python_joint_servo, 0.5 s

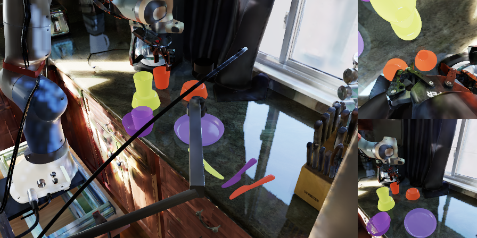R joints 10 13 4 -117 0 130 16, 566 150 99, -2 2 -100, 4 100 2, 88. Camera -147 -859 746, 50 62 -60, 78 -62 0
arm.servo_j([0.182, 0.220, 0.072, -2.043, 0.001, 2.272, 0.276])
arm.gripper.move(0.088)

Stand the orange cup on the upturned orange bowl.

arm.servo_j([0.183, 0.192, 0.082, -2.080, -0.038, 2.285, 0.275])
